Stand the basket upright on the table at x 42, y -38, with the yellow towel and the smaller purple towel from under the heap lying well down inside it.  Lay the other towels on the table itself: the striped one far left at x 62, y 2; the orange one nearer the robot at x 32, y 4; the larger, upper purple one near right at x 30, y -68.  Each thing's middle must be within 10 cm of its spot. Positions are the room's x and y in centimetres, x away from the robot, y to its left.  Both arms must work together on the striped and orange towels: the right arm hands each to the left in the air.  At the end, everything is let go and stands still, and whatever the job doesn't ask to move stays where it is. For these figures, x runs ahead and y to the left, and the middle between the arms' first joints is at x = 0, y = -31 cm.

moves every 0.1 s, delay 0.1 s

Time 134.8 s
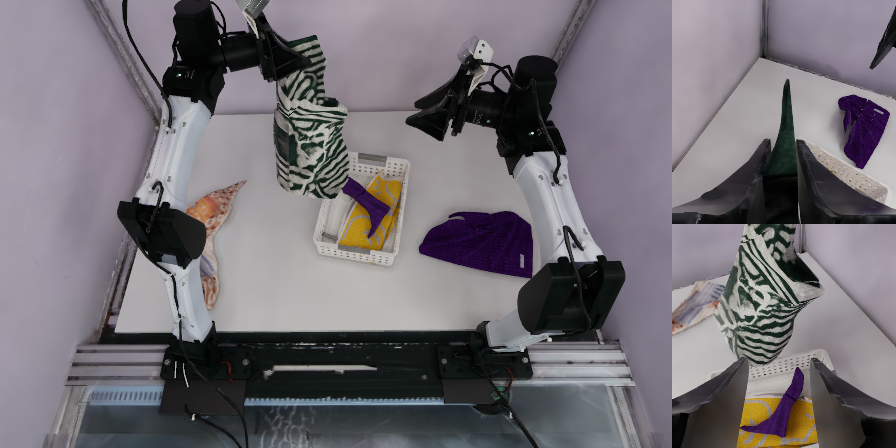C561 R535639386411506545546501589040 L482625414591502540540490409014

R537523497500528496500 L462490544500466496490
R533522500499524497500 L461490543501465496490
R528521501498521498500 L461492542501466496490
R519516504498514498500 L462498540501466496490
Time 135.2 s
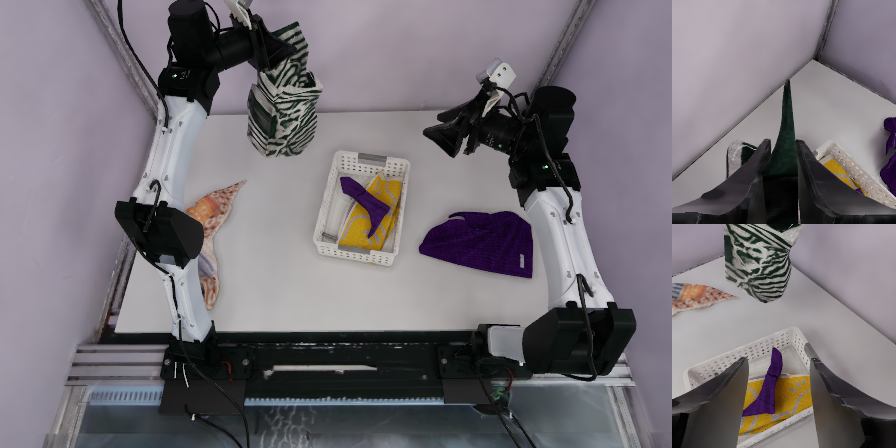C561 R543642382422507563563498578040 L474627424578504562562488423014

R512514507498509499500 L461504540501466496490
R507513507498505499500 L462515538500469494490
R505513506497504500500 L462518534500471493490
R504513505497503500500 L463516530502474492490
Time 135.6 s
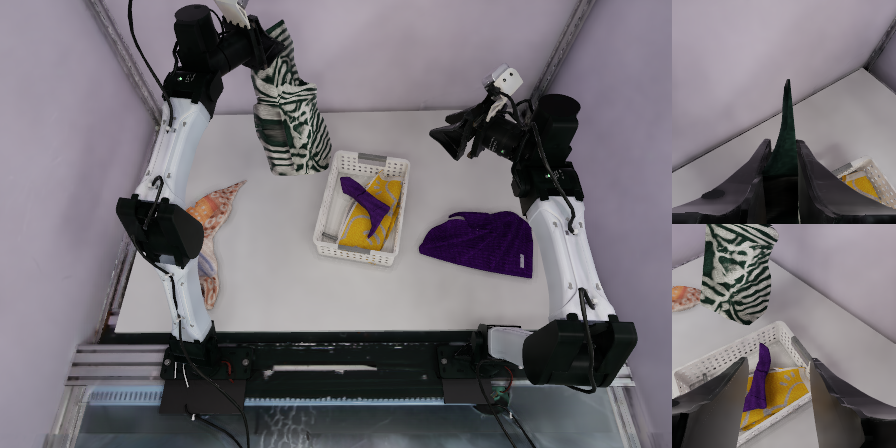C561 R546643383428508569569497573040 L466637435558510581581483444014

R504513505497502500500 L469498520505480492490
R503510504 L469492516508481492490
R502506503 L471493514509481492490
R501503503 L471504514508481491490
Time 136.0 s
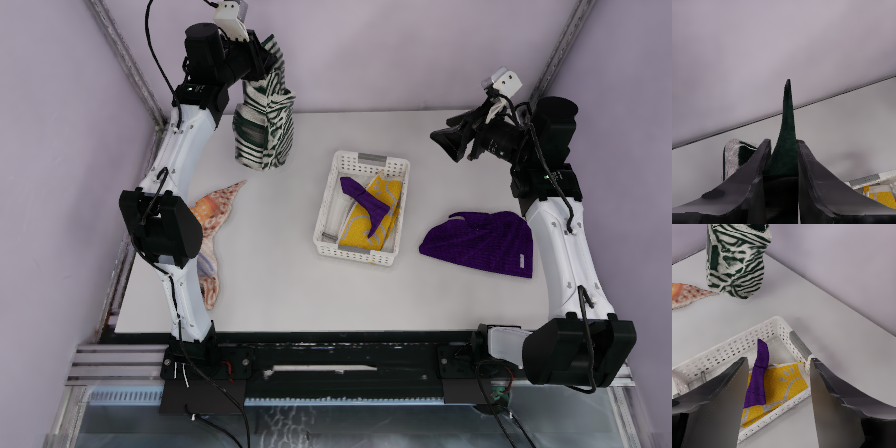C561 R547646383429510570570499571040 L459648441544513589589478459014

R500502502 L476499512507484492490
R500501502 L472497512507483492490
R500501502 L468494512508482491490
R500501502 L463502514508480491490
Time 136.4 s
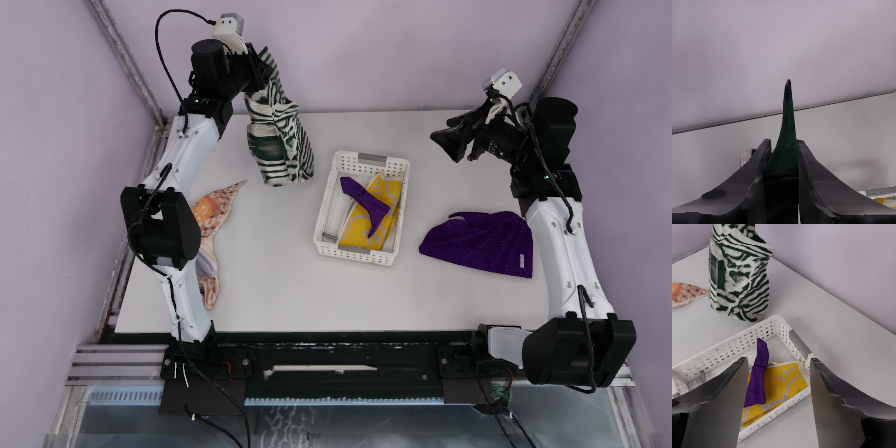C561 R547646383429510570570499571040 L455656443536515592591475468014

L467501511506483492490
L461497510506486491490
R500498500 L458494509506489490490
R500498500 L453502509504490489490
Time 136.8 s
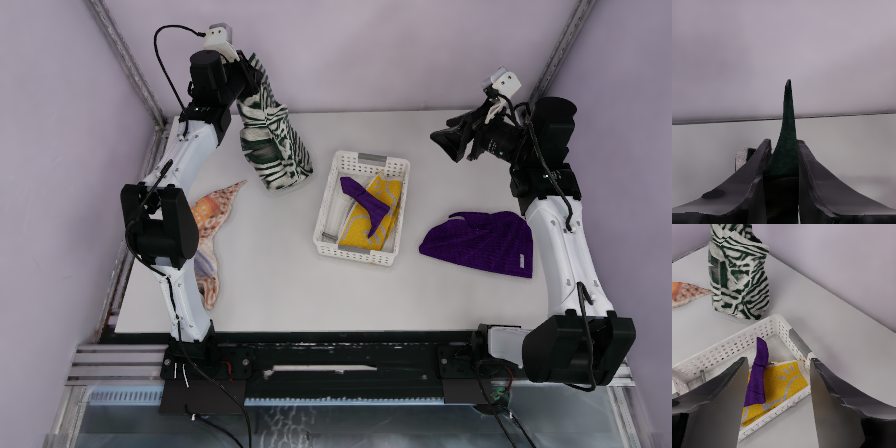C561 R547647384429510570570499571040 L447662446525515596593470481014

L462502507503492491490
L464502506503494491490
L467505506502495490490
L462511506501496490490
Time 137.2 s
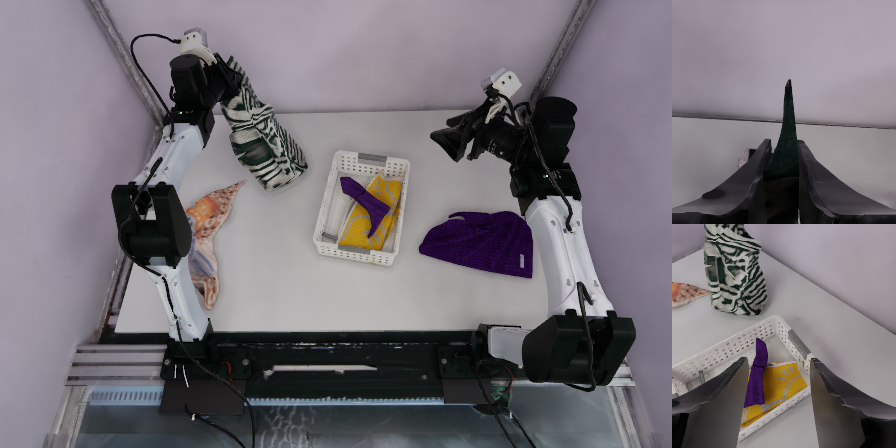C561 R547646384429510570570499571040 L433665448518515597592463489014

L466512506501496491490
L465518507500495491490
L467524508499496491490
L466529508499496490490
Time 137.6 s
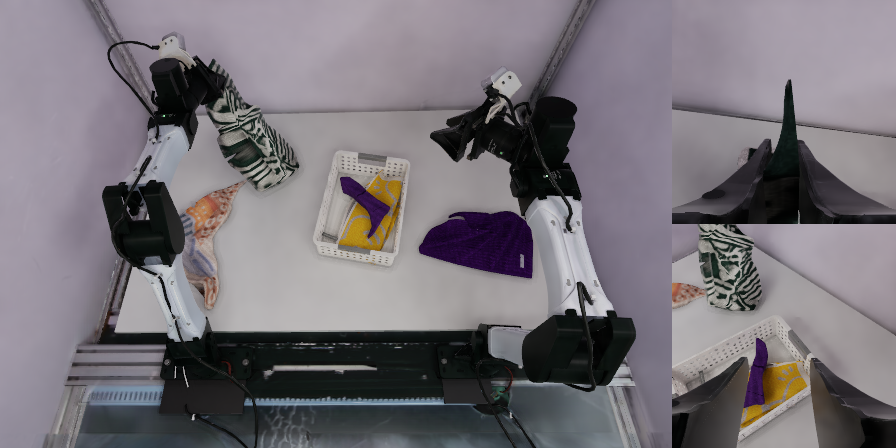C561 R547646384429510570570499571040 L422668448515516598590457494014

L471526507499496491490
L470529506498495491490
L471530507499496491490
L469534507499496490490
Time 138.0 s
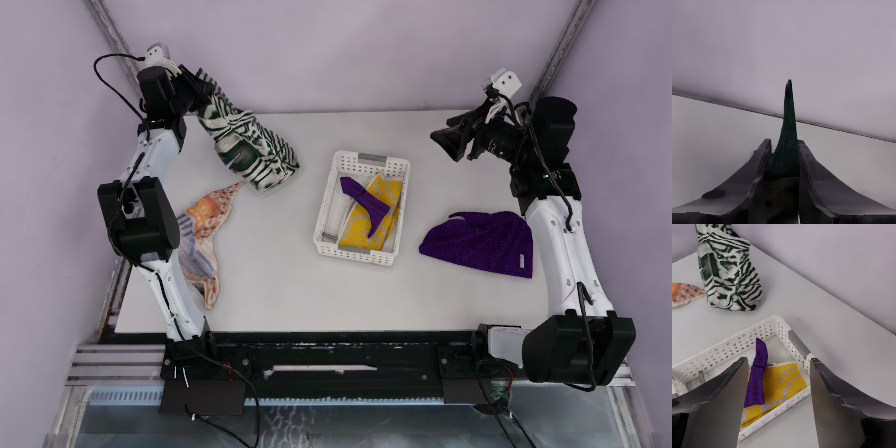C561 R547646384429510570570499571040 L413674449512519598587451499014

L473531506499496492490
L471535506498495491490
L473535506498495491490
L473538507499495490490
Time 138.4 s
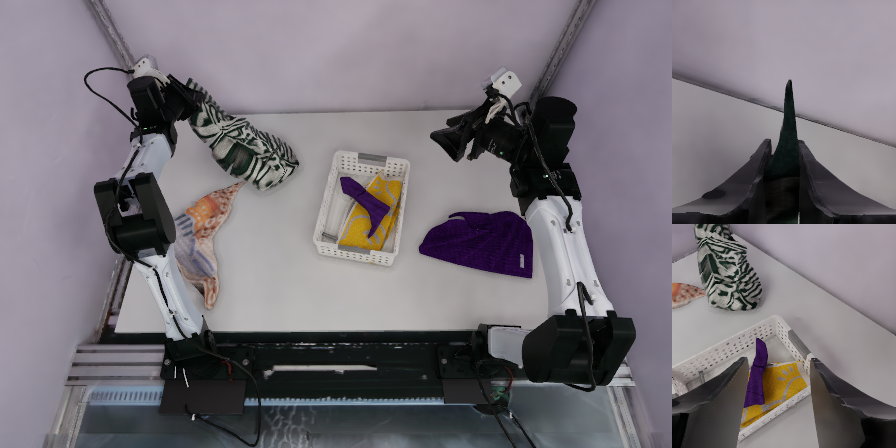C561 R547646384429510570570499571040 L404682450510521597583445504014

L477534506499496492490
L477538505498495492490
L478539505498495491490
L477541505499494491490
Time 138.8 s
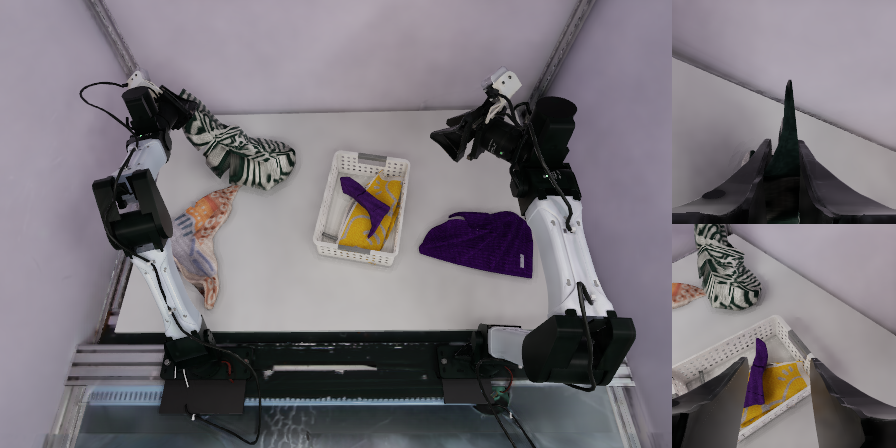C561 R547646384429510570570499571040 L397692451507525596579439510014

L480535504500495492490
L480539504499494492490
L481539505500494492490
L480541506500494492490
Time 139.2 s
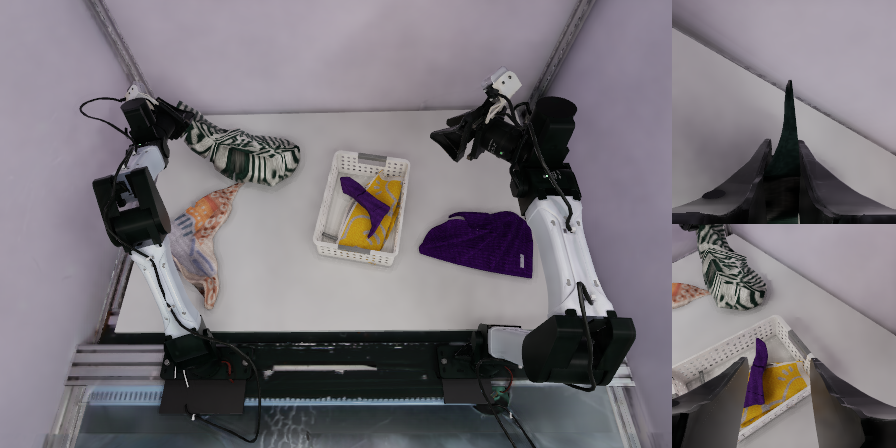C561 R547646384429510570570499571040 L391703452505528596574434515014

L480544505500493491490
L480541505500493492490
L482531505501493493490
L485523505502494495490
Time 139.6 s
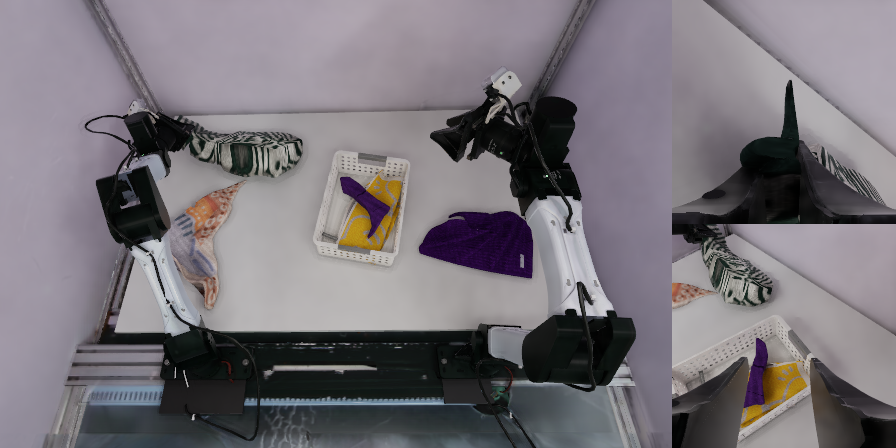C561 R547646384429510570570499571040 L387717452504533594567429522014

L488513506503495497490
L487509506504495498490
L486508506504495499490
L486509506504495499490
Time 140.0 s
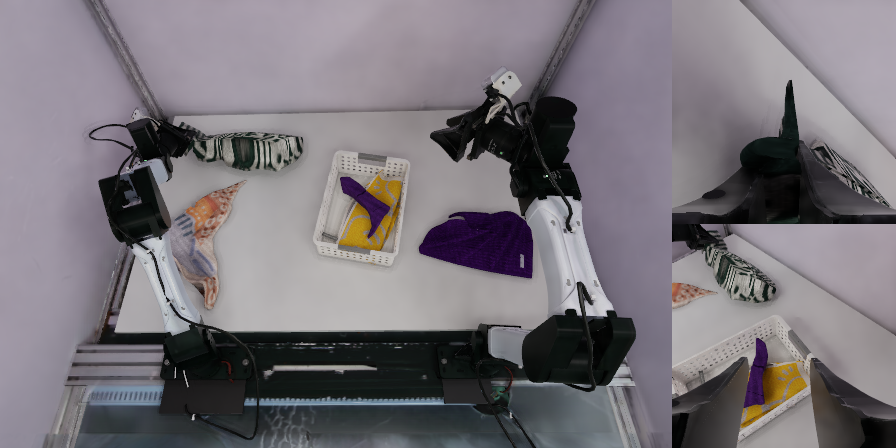C561 R547646384429510570570499571040 L387721452504534594564427523014

L486510505503495499490
L485510505503495499490
L485509505503494499490
L485510506503494499490
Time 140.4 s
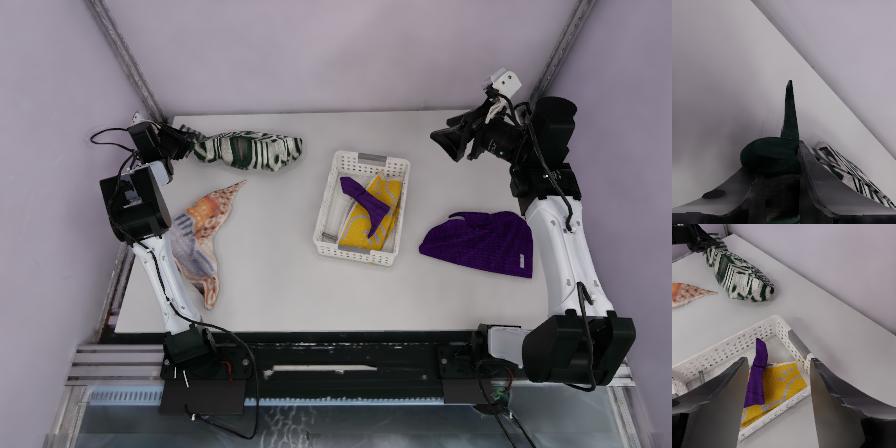C561 R547646384429510570570499571040 L386723452504534594563426524014

L486508505502494500490
L486506505502495501490
L487504504502495501490
L487504504502495501490
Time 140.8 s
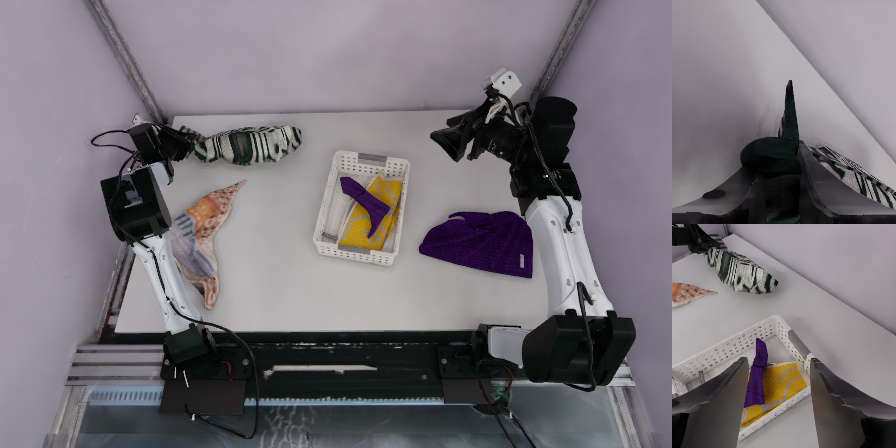C561 R547646384429510570570499571040 L386724453504533594562425524014

L487505503502495501490
L487505503502495501490
L488505503502496501490
L490503502501496501490
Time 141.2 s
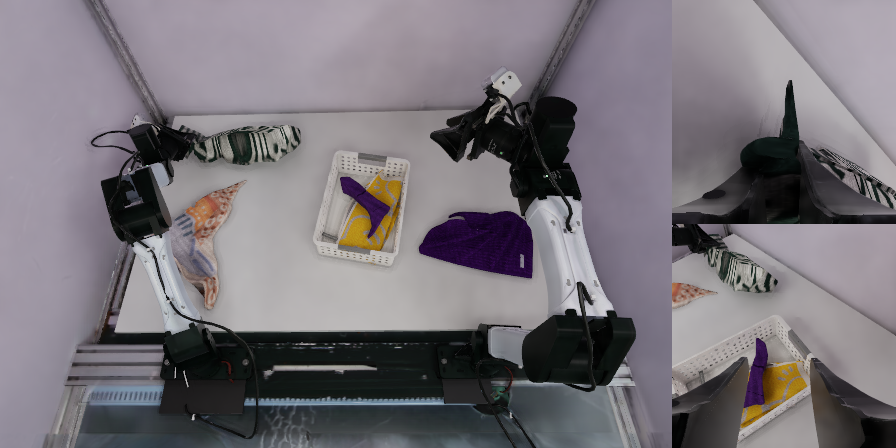C561 R547646384429510570570499571040 L385725453503532595561425524014

L493502501501497502490
L494501500500497502490
L496501500
L498502499
